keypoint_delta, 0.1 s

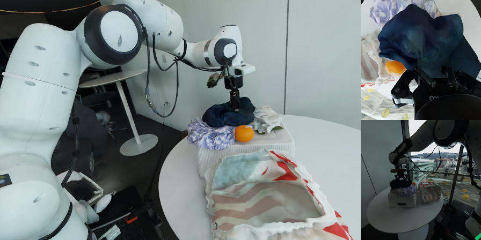R 190 329 737, 1 100 -2, 25 2 97, 69. Camera 556, -8 40 92, 98 20 0

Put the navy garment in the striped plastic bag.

R497515497507502545488499466
